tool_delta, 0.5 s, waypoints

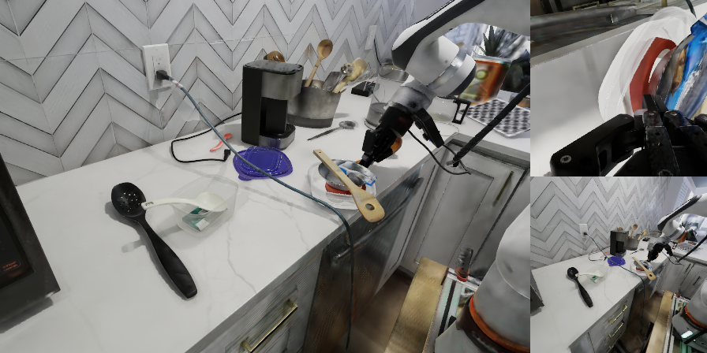R 276 390 702, -53 78 -34, -66 -63 -42, 3. Camera 462, 3 53 85, 100 -5 0

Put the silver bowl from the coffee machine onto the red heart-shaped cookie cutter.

R501501492500500500515
